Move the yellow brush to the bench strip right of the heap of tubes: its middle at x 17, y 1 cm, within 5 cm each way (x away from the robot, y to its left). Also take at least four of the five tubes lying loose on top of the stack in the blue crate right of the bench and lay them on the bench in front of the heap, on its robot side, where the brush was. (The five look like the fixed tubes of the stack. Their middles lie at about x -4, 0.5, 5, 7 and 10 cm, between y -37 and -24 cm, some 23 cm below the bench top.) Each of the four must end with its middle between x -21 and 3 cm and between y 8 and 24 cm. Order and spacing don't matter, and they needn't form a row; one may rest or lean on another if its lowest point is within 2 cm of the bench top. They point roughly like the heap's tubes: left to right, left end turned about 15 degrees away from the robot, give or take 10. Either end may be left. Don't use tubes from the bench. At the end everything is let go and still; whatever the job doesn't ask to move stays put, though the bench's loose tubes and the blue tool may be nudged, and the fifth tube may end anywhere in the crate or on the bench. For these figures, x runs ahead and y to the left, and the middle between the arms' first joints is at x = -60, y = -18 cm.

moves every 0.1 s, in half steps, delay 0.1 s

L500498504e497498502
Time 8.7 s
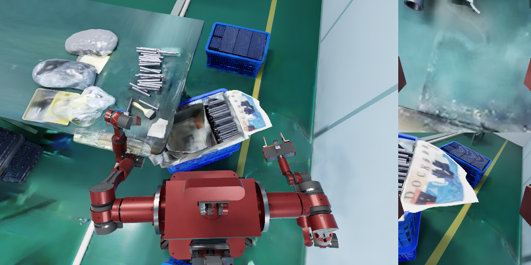C570 R605783351495538592594472517092e636778212 L394766365496596528600503504092e390766313

R502504496 L505490520504494502500e487488510
R502504496 L504484539507488505500e472478516
L505480553507484505500e460468523
L506478559508480507500e453458527
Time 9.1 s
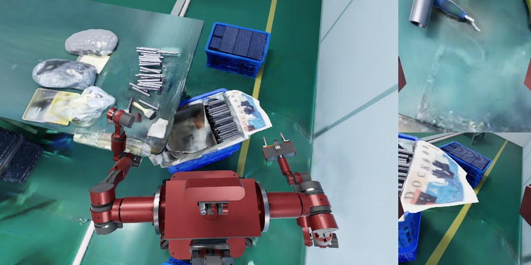C570 R605783351495538592594472517092e636778212 L394765370493595530599504512092e386764315

L504482560510478506500e448454525
L502488556510474506500e447452524
L497494550508474507500e448450523
L494498542507476505500e453452518
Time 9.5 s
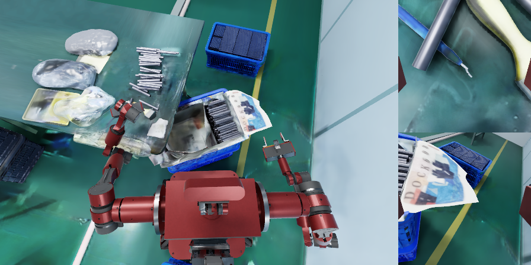C570 R605783351495538592594472517092e636778212 L394762383483593534595506532092e376754320

L491500533506478503500e461458513
L492502523505484501500e471468510
L496502514503490501500e484482505
L500500504e495492503
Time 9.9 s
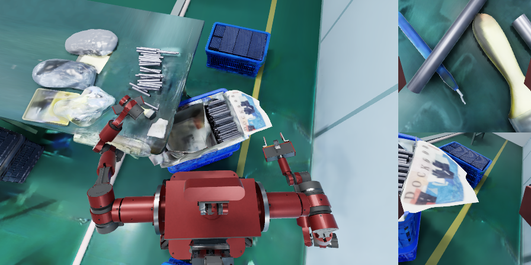C570 R605783351495538592594472517092e636778212 L392763389476591534589506546092e368747322

L504498502
L504498500
L504498500
L503498501
L503498501
L504498500
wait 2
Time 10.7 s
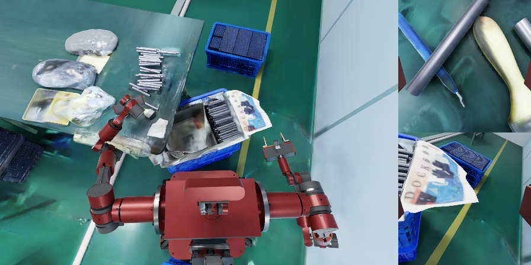C570 R605783351495538592594472517092e636778212 L392763389475591534588507547092e367745323

hold
L502500503502498499500e498498501
L506504510503490501500e500488507
L509508520504480502500e503478517
L512508528505474501500e504468523
L511510531508470502500e503462526
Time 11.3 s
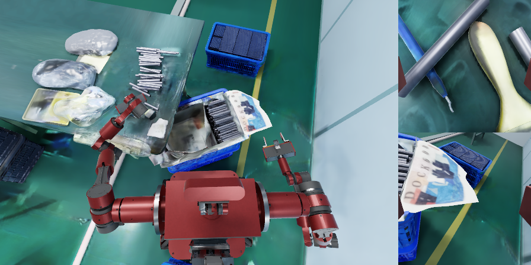C570 R605783351495538592594472517092e636778212 L394764392471590533582505557092e368742325

L507510533512468505500e505460525
L500508532512468505500e504460523
L495506528512472505500e505464520
L493504520510478506500e504472514
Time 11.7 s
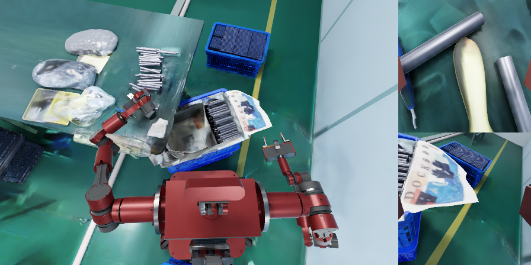C570 R605783351495538592594472517092e636778212 L395767399461586532566502575092e368734330

L495502512506486503500e503482510
L499500505e499492503
hold
hold
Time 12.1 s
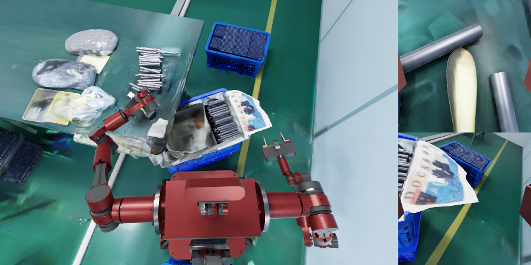C570 R605783351495538592594472517092e636778212 L394767402456584532559500581092e369731332

hold
hold
L500500500500500500460
L500500500500500500460
L500500500500500500474
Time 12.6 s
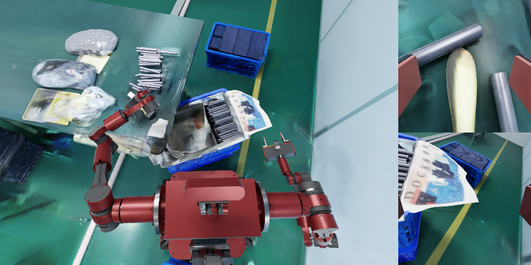C570 R605783351495538592594472517092e636778212 L394767402456584532559500581056e369731332

L500500500500500500486
L500500500500500500495
hold
hold
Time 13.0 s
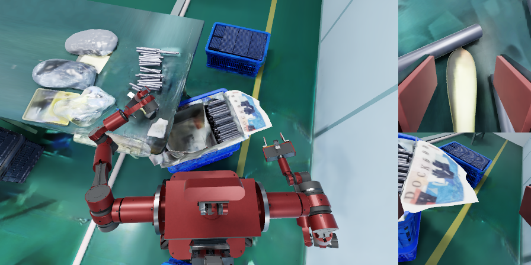C570 R605783351495538592594472517092e636778212 L394767402456584532559500581043e369731332

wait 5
L497514499e495506496
L491536496e489518488
L490540494500502500500e487522485
L496520498e493512492
L497504499
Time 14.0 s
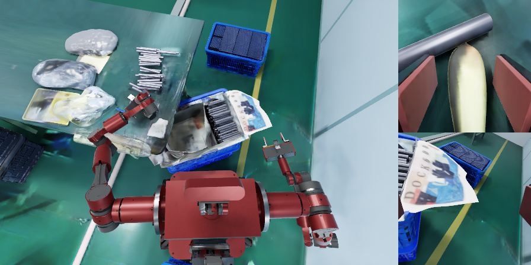C570 R605783351495538592594472517092e636778212 L393773401456584532559500581043e367733330

hold
hold
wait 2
L500500500500500500460
L500500500500500500460
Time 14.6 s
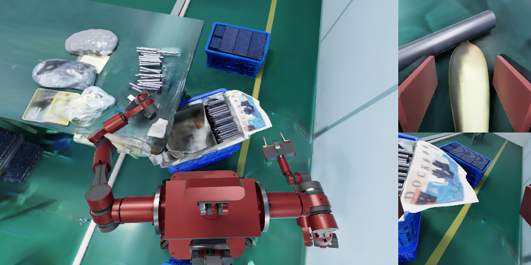C570 R605783351495538592594472517092e636778212 L392773401456584532559500581036e367734330

L500500500500500500472
L500500500500500500472
L500500500500500500472
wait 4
L500482500e500490504
L500446500e503472512
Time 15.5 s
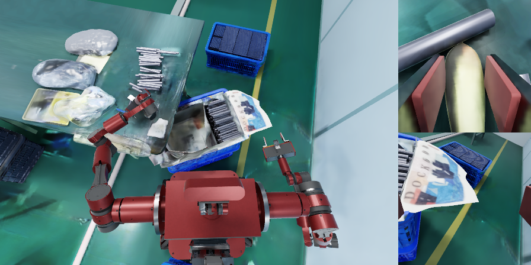C570 R605783351495538592594472517092e636778212 L392773401456584532559500581029e367733330

L500440500e504470514
L501470502e502484508
L501494502
hold
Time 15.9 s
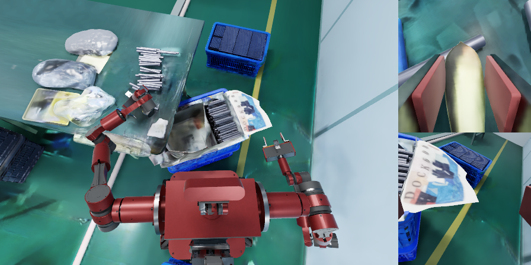C570 R605783351495538592594472517092e636778212 L392764401456584532559500581029e367728332

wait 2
L515490510499506498490e507488508
L557466534495524496490e524462525
L604432560495546496490e545430541
L632404569495556496490e556406546
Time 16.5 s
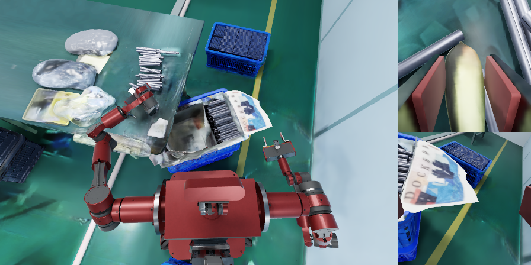C570 R605783351495538592594472517092e636778212 L400759406462586536569501572029e370723335

L637392562498556497490e559396542
L617402546502548499490e549408529
L578430527503530498490e532438516
L528470509502510499490e513476506
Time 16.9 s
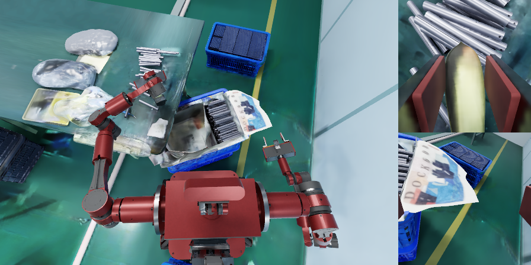C570 R605783351495538592594472517092e636778212 L427739418480587546591500541029e381705343

L504496502
hold
hold
hold
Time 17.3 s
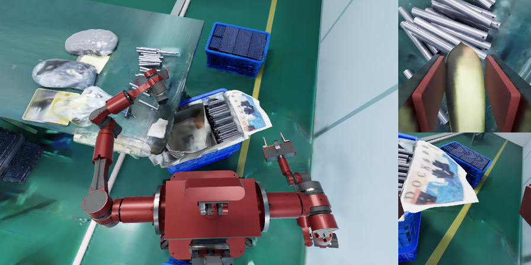C570 R605783351495538592594472517092e636778212 L429737418481587547593499538029e383702344

hold
L505504504500504500490e503500501
L521516520497510499490e514502504
L537530541496518498490e529506506
L553544555495526496490e536510507
L561554566497530495490e546512508
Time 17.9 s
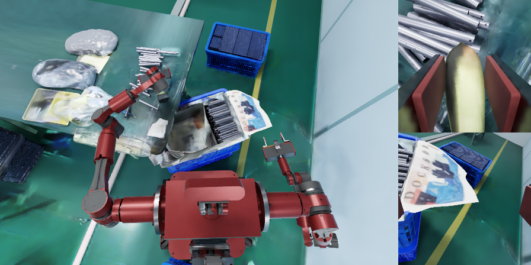C570 R605783351495538592594472517092e636778212 L434742425487588547596500528029e386703344

L560560572500532496490e550512506
L561564573502534496490e554512506
L557562571503534498490e556512505
L548558567506532499490e555510503
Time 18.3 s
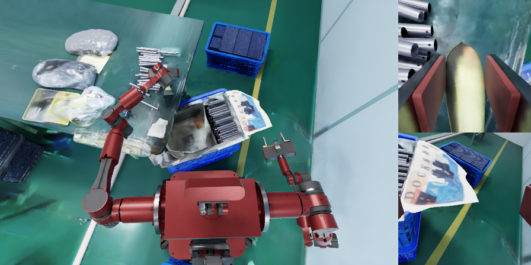C570 R605783351495538592594472517092e636778212 L447755441501587548600498502029e397706346

L537552557508526502490e549510502
L529544543508522502490e542508501
L522532531507518500490e530506499
L513518518504508500490e518504499
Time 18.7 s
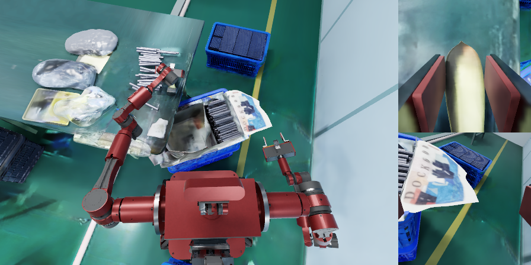C570 R605783351495538592594472517092e636778212 L455766452510585552598499481029e406708346

L507506505e509500499
hold
hold
hold
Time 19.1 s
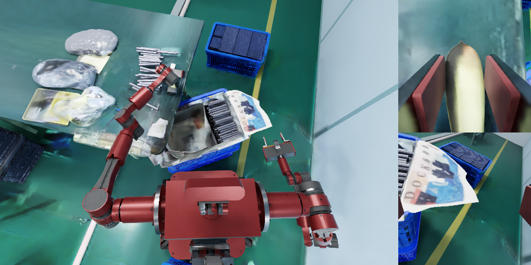C570 R605783351495538592594472517092e636778212 L455768454511584553598499480029e408709346

hold
L500504500
L500508500
L500508500
L500506500e513528495
L500506500e517534493
L500508500
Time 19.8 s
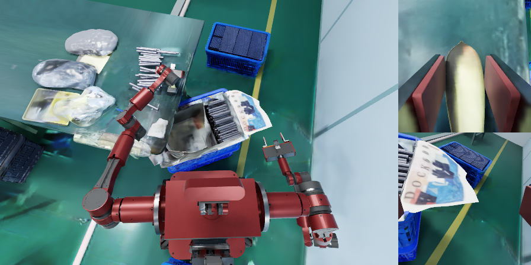C570 R605783351495538592594472517092e636778212 L455770454511584553598499480029e409712345

L500506500
L500504500
L500504500e511518496
L500504500e513520495
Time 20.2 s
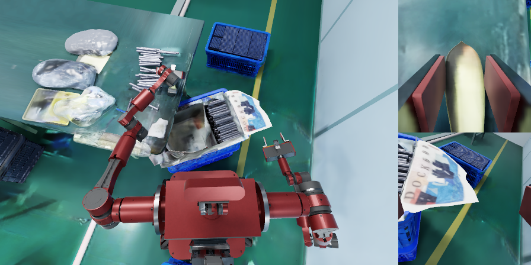C570 R605783351495538592594472517092e636778212 L455770454511584553598499480029e410714345

L502508499
L500506500
L500504500
L500504500
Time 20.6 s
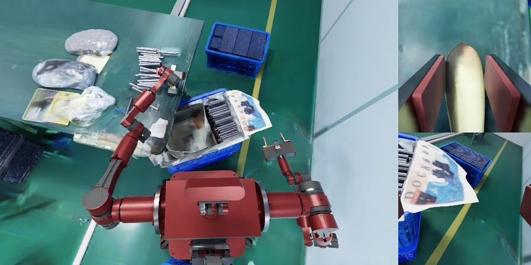C570 R605783351495538592594472517092e636778212 L456771454512584553598499480029e412716344

L500506500
L500504500
L500504500
hold
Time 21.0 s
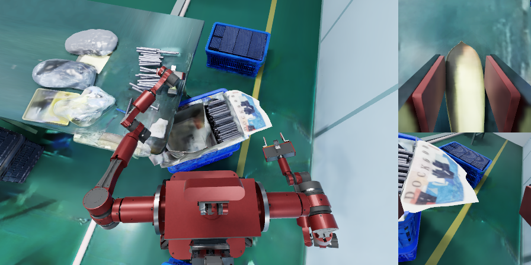C570 R605783351495538592594472517092e636778212 L456772454512584553598499480029e412717344

Le505508497
Le505508497
hold
hold
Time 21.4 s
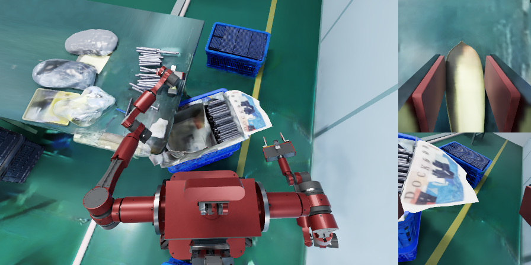C570 R605783351495538592594472517092e636778212 L456772454512584553598499480029e413717344

hold
hold
L500500500501500502522
L500500500500502500522
L499502498500500500513
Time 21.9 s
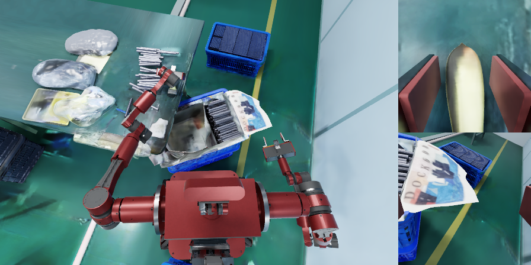C570 R605783351495538592594472517092e636778212 L455772454511584553598500480044e413718344

hold
hold
hold
L500486500
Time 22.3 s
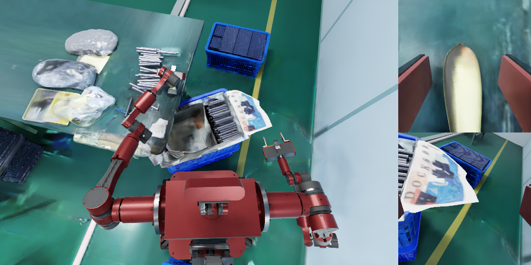C570 R605783351495538592594472517092e636778212 L456772454512584553598499480051e413718344

L500474500
L500474500
L500472500
L500472500
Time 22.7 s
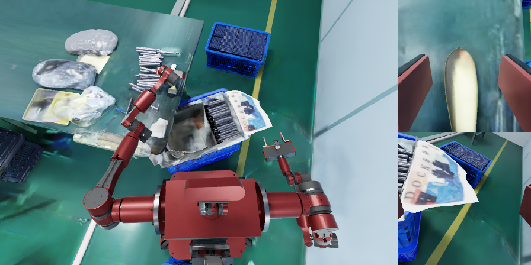C570 R605783351495538592594472517092e636778212 L456768453511584553598500480051e413716344

L501474502
L500486500
L500496500
hold
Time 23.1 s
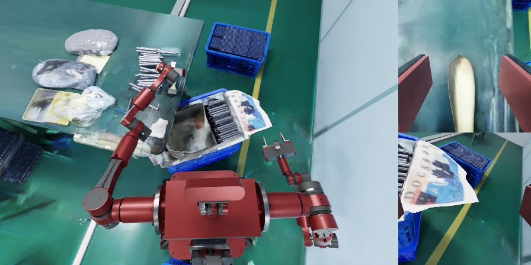C570 R605783351495538592594472517092e636778212 L456764454511584553598500480051e412714345

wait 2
L492490507501500495500e488502500
L471460530509498479500e462510499
L434418559522492462500e428520495
L387370577535486452500e401528488
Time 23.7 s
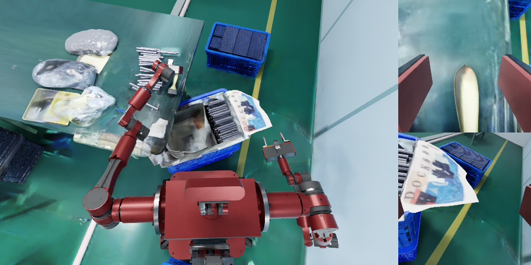C570 R605783351495538592594472517092e636778212 L452757458520579558597489480051e407715344

L334328577545480451500e390530481
L293306562551476452500e390528473
L282306534552476463500e401522469
L303338507543476475500e422516473
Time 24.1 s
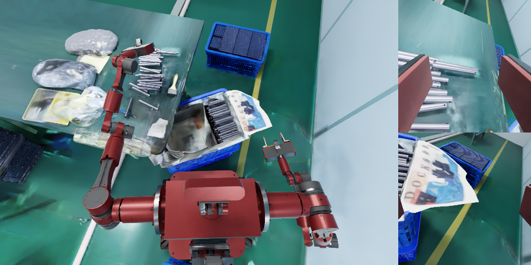C570 R605783351495538592594472517092e636778212 L415719473532544584591462485051e386720340

L369400497526484485500e452508481
L451464496509494495500e483502494
L493494500
hold
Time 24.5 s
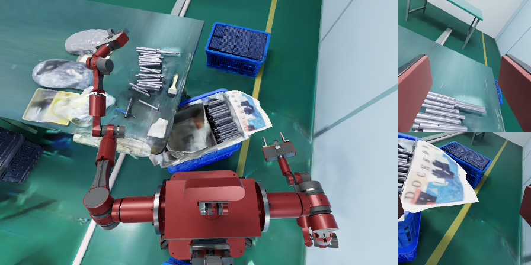C570 R605783351495538592594472517092e636778212 L392700473527526593588455487051e376722337

hold
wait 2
R500506504e497504506
R500522521494500497500e486516524
R498542540490498494500e472532551
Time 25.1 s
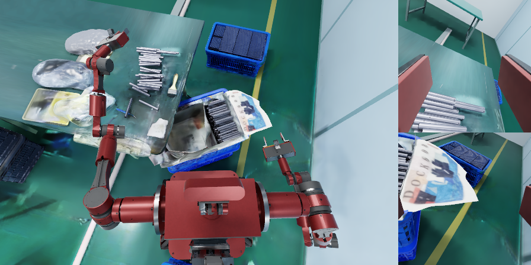C570 R606784352495539592594471517092e635779214 L393700473527526593588455487051e376722337

R487556558485494495500e459542570
R471562570483490494500e447546593
R450562582481484495500e439544611
R427556590480476493500e433540628
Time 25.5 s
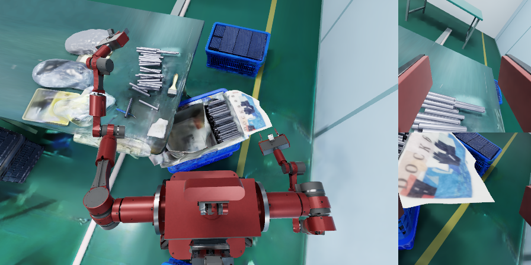C570 R602797365492550586591468527092e626787230 L393700473527526593588455487051e376722337

R404540594482468497500e431528637
R385522589485462497500e430516639
R372506578487458498500e432502634
R368488567490456499500e436492625
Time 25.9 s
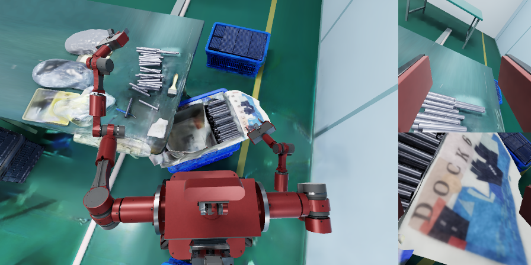C570 R580806383474562574579470554092e611792257 L393700473527526593588455487051e376722337

R376474553495456499500e443484609
R393470539499462498500e452480590
R418472526500470500500e465482564
R452482514500482500500e480488537
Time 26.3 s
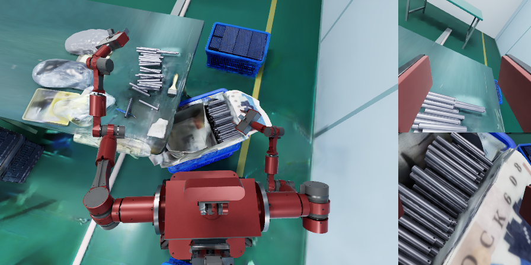C570 R555802393454565560558471576092e600789279 L393700473527526593588455487051e376722337

R484492505e494496513
R498498501
hold
hold
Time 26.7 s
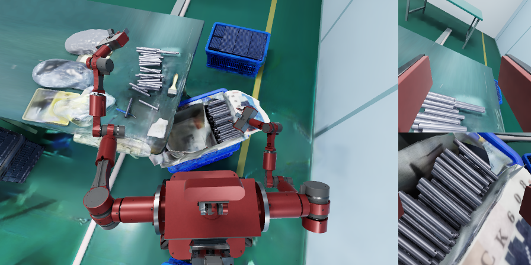C570 R551799395451565558554470579092e598788284 L393700473527526593588455487051e376722337

hold
R498504504e498498504
R497516511498494497500e498494517
R496530521495486491500e498488536
R494540529495480487500e497480550
R491548533493474483500e494474561
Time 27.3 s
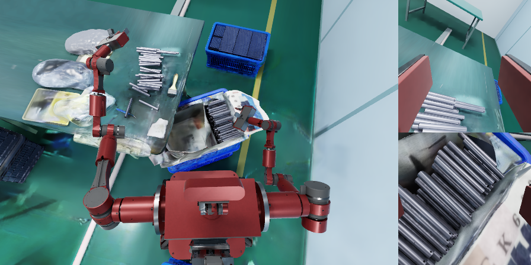C570 R550805398450569552546470583092e598786288 L393700473527526593588455487051e376722337

R488554532490470483500e494466570
R486550531491466484500e493460576
R486546524489462485500e493456576
R485540518490460487500e494450577
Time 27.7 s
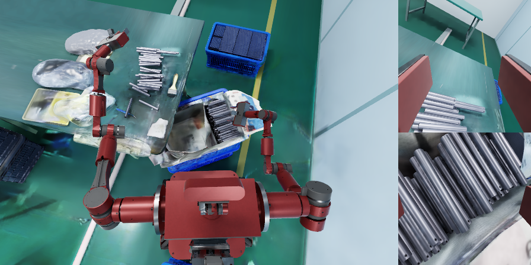C570 R547817404448578534520472594092e596779303 L393700473527526593588455487051e376722337

R486532512491460489500e494448573
R488524503491462492500e494446566
R489514497492464493500e495448559
R492510493493468495500e497452550
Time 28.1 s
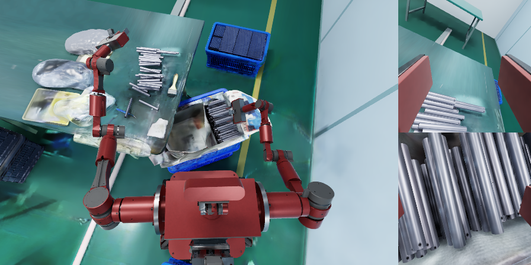C570 R544824405448584513488478597092e595768318 L393700473527526593588455487051e376722337

R493504492495474499500e497460539
R495502491496482500500e497470527
R497500495497490499500e498482517
Re500490507
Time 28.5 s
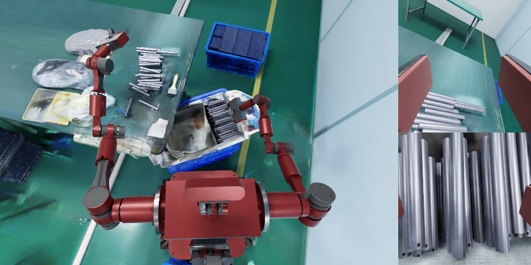C570 R543825403448586500471482594092e594760325 L393700473527526593588455487051e376722337

hold
hold
hold
hold
R500508500500500500460
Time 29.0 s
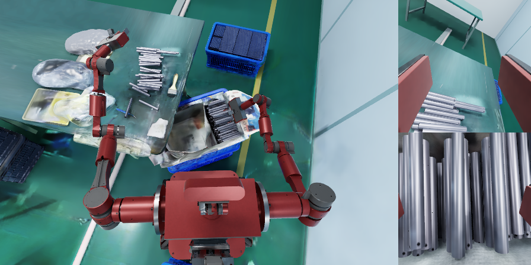C570 R543825403448586500470482594092e594759326 L393700473527526593588455487051e376722337

R498514501500498500460
R498516501500498500460
R498514501500500500467
R499512498500500500487
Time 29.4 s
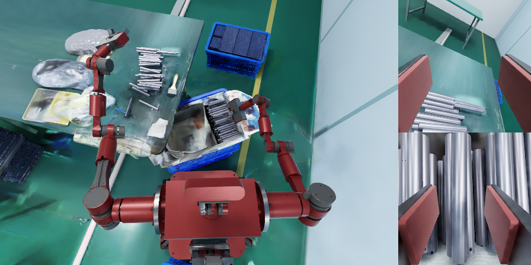C570 R543828403449586499469483593031e594759327 L393700473527526593588455487051e376722337

R500510500
R500508500
R500508500
R498508501
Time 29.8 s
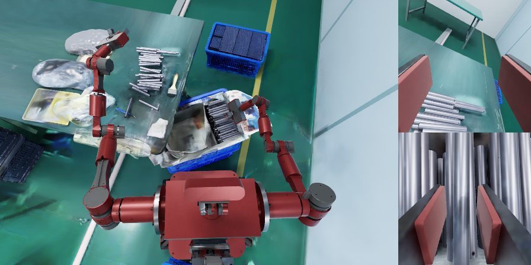C570 R543830403449586499469483593024e594759327 L393700473527526593588455487051e376722337

R498508501
R500508500
R500506500
R500506500
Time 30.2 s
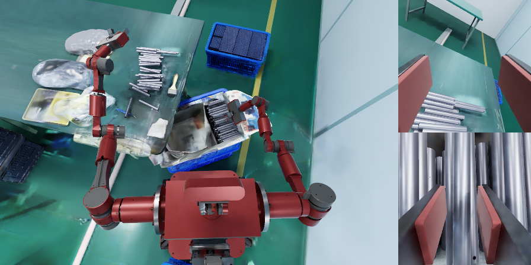C570 R543832403449586499469483593023e594758327 L393700473527526593588455487051e376722337

R500508500
R498506501
R498506501
R500506500
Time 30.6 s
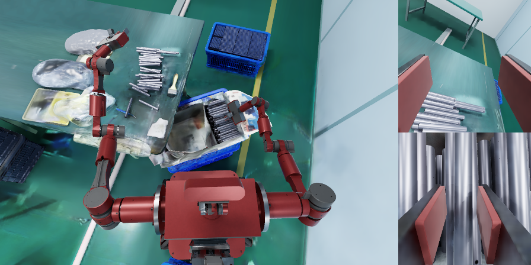C570 R543833403449586499469483593023e594758327 L393700473527526593588455487051e376722337

R500506500
R500506500
R501506502
hold
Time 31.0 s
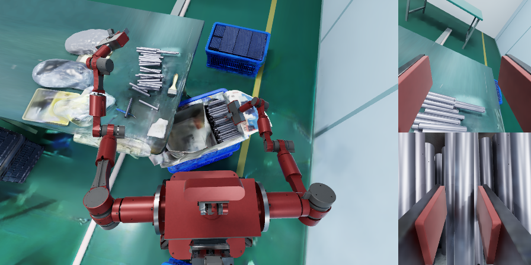C570 R543835403449586499469483593023e594758328 L393700473527526593588455487051e376722337

hold
hold
hold
R500500500500500500477
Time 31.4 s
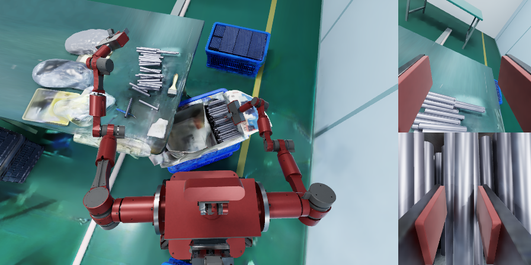C570 R543835403449586499469483593023e594757328 L393700473527526593588455487051e376722337

R499500498500500500477
R500500500500500500486
R500502500500500500487
R500500500500500500487
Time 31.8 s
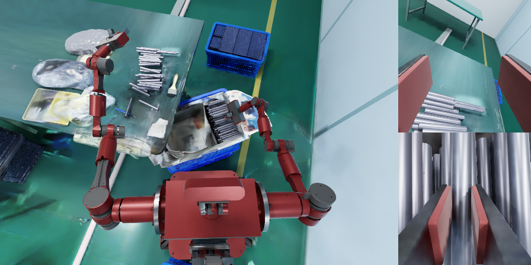C570 R542835403448586499469482593014e594757328 L393700473527526593588455487051e376722337

R501488497
R500476496
R501476495
R501476495
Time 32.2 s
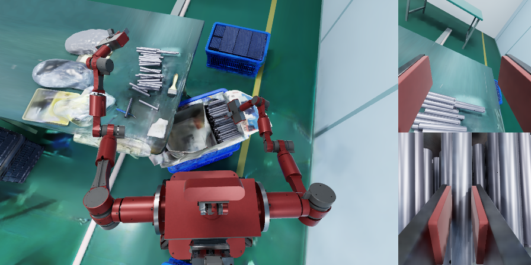C570 R542831403448586500469482593014e594758327 L393700473527526593588455487051e376722337

R502474496
R502482496
R502494499
hold
